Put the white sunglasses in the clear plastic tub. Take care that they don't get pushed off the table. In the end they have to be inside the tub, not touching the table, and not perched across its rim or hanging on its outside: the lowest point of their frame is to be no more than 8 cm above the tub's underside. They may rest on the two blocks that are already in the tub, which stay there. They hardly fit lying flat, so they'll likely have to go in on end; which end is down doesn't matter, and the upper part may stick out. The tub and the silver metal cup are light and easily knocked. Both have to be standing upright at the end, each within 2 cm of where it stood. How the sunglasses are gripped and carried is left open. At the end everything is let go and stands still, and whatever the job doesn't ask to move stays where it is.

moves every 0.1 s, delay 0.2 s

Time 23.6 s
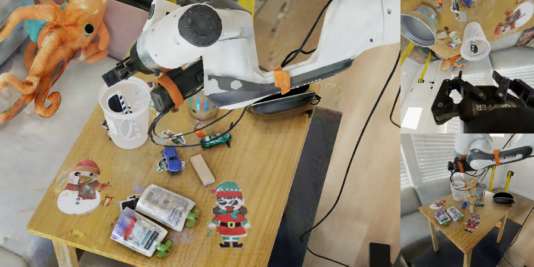C551 R461746489456576548426500432089e610705466

R498499501
R498498501
R499498500
hold
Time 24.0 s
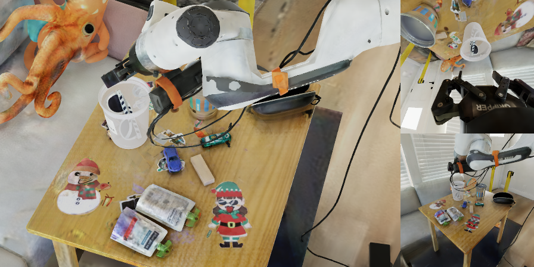C551 R461746490456576548426500433089e610705466

hold
hold
hold
hold
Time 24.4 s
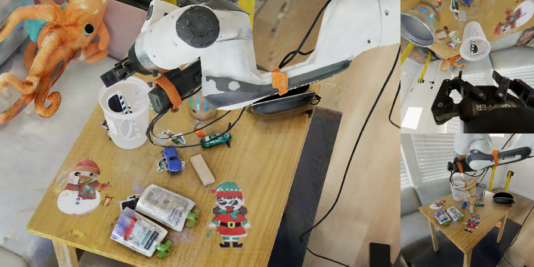C551 R461746489456576548426500433089e609706465

hold
hold
hold
hold
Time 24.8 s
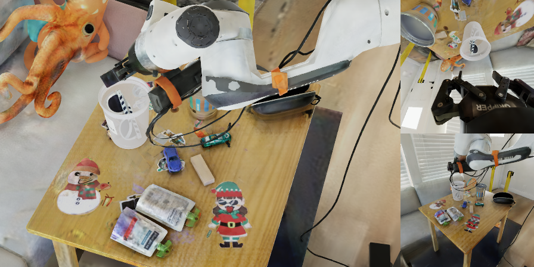C551 R461746489456576548426500433089e609706465

hold
hold
hold
hold
